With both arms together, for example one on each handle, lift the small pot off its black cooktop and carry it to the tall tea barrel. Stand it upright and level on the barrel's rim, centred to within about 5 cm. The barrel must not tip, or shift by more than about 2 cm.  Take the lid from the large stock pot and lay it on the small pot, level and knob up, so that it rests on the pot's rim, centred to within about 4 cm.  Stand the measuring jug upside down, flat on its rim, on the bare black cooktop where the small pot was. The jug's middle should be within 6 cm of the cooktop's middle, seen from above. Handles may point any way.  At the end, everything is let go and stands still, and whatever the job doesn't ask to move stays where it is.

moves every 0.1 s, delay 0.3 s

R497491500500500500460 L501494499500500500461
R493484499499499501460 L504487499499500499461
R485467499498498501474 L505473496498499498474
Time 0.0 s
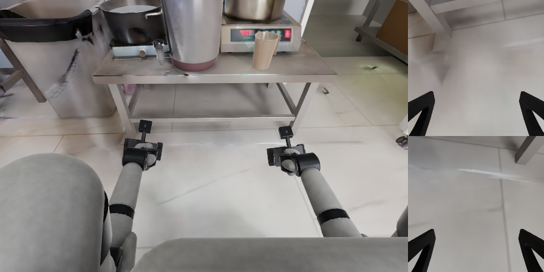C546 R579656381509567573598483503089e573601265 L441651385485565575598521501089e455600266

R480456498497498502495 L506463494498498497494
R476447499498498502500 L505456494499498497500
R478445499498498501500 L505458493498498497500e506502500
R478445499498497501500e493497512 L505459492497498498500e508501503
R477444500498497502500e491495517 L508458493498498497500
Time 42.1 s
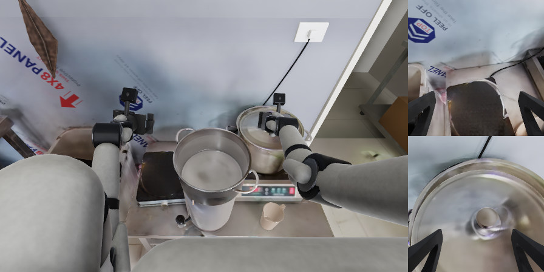C546 R573642414511559580599500486073e556576299 L445616390515553583598500482087e453599266

R510500508501502500500 L500498504502503499500
R509504504 L500500502
R507506500
R506504499e500493505 L503498501
R506499500e500492504 L503497501
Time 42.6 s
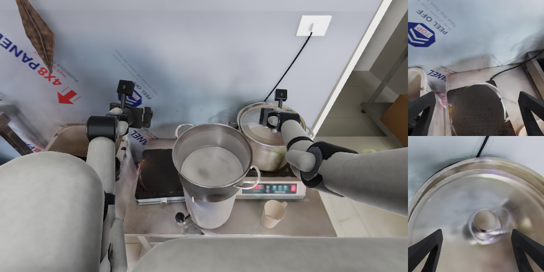C546 R575637417512557581599500485073e557571302 L444611391517551584598501480087e452598267

R501497501 L503496501
R497498501 L502497501
R497500500e500496502
R498505498e502493503
R502500499
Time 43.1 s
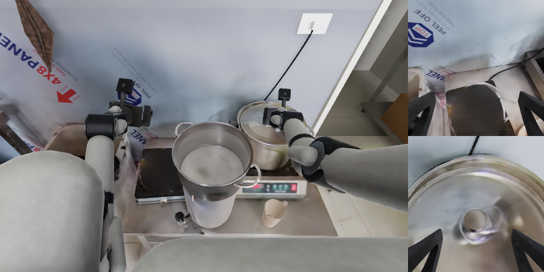C546 R578635418514557581599499484073e557570303 L444609391518551584598500479087e451598267

R505494502
R503497501
hold
hold
hold
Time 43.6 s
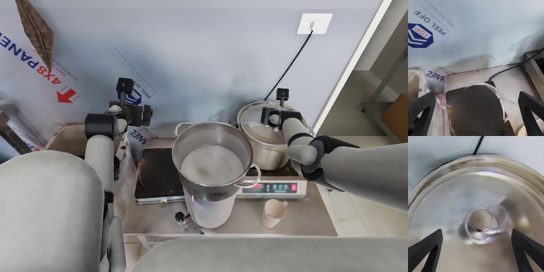C546 R576637417512558581599500485073e557570303 L444609391518551584598500479087e451598267

hold
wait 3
R501504504
R502509505
R503510507
R504517505501500500500
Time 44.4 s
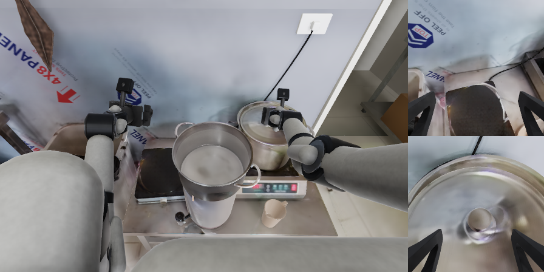C546 R576637417513558580599500484073e557570303 L444609391518551584598500479087e451599268

R503518505499501500500 L500503499
R503519504499500501500
R502515506 L500497500
R502516508 L500498500
R501517506 L500497500
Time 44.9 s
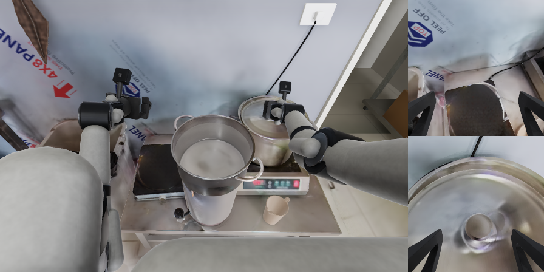C546 R577630420513556582599500484073e558566305 L444600391518551584598500479087e450596270

R501516504 L501497499
R501516504 L500497499
R501514505 L500497499
R500513505 L500496500
R500514504 L501496500
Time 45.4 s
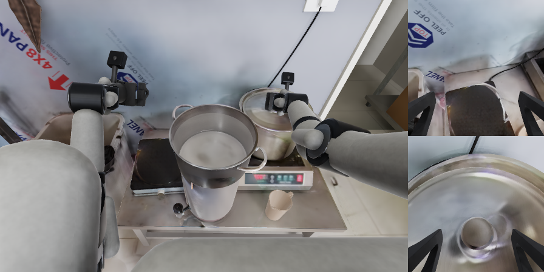C546 R579622423513556582599500484073e558562306 L444589392518551584598500479087e448593274

R500512502 L500498499
R501510502 L500496499
R500510503 L501495499
R500509504 L500493500
R499509501504500500500
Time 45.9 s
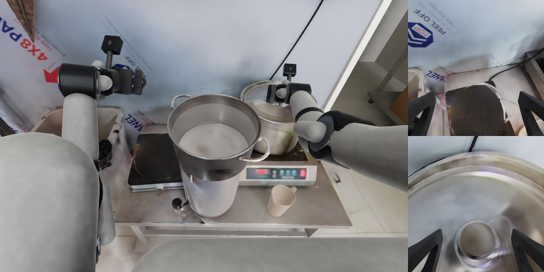C546 R579616426514556582599500484073e558560307 L444579392518551584598500479087e446590278

R500508499509500499500
R497513495506500499460
R490519495499498501460 L501497500
R493506499499498500460 L500496500
R498497502501499499460 L500497500
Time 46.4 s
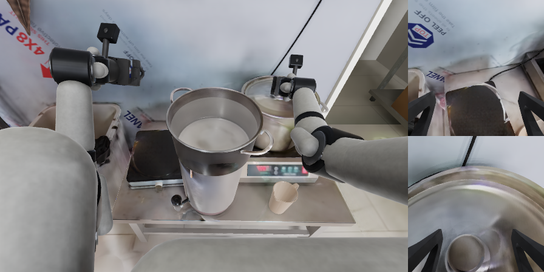C546 R582611427516549586598500482060e557566305 L444573391518551584598500479087e445586281

R498499501500500499463
R497499501500500499463
R499498501500500499463
R500498501
hold
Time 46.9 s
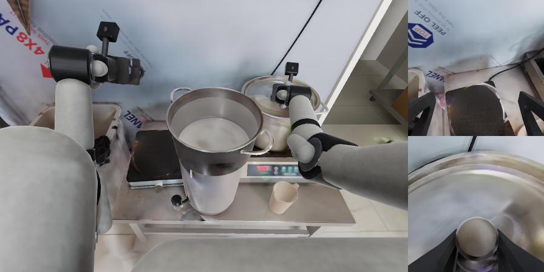C546 R579613426514550585599501483038e556569304 L444572392518551584598500479087e445586281

hold
hold
hold
R499494500
R499486500
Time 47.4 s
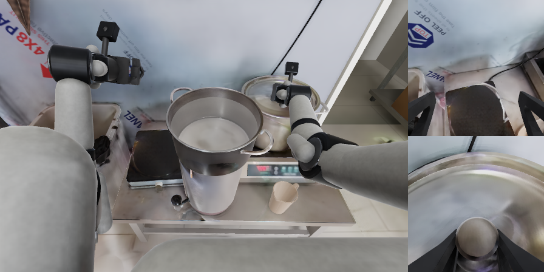C546 R580613426514550585599500483038e556569304 L444572391518551584598500479087e445586281

R498468500501498500490
R496455499502497500490
R490445495502493501490
R484443490502489501490
R483444486501486501490
R488446483501486500490
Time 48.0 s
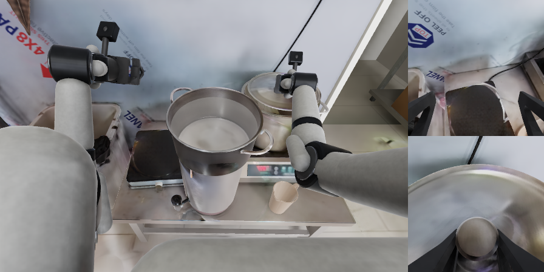C546 R579601425513551585599499485038e555572302 L444572391518551584598500479087e445586281

R488449481501486500490
R481449481501485500490
R475464480501486500490
R473477478502487500490
R473491477501488501490
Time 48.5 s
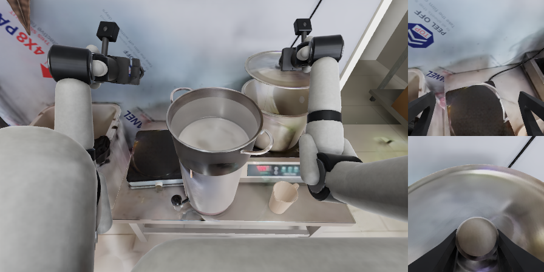C546 R570575417493551586600500508038e561576299 L444572391518551584598500479087e445586281

R474501475499489501490
R474504474499490501490
R470501473500488501490
R477501481500491501490
R480502481500492501490
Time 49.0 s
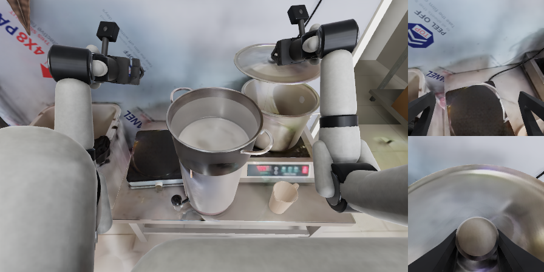C546 R558566406477550583596499527038e568579295 L444572391518551584598500479087e445586281

R476502477500491501490
R467501473500487501490
R477502481499491501490
R480502481499492501490
R476501477500490501490
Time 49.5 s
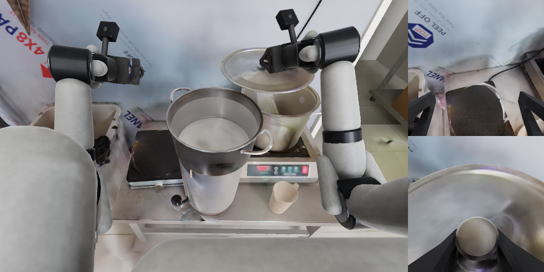C546 R544566394462550578590499544038e571584290 L444572391518551584598500479087e445586281

R467501471500487501490e511505490
R477502479500491501490
R481502481500493500490
R478502478500492500490
R470501472500489500490
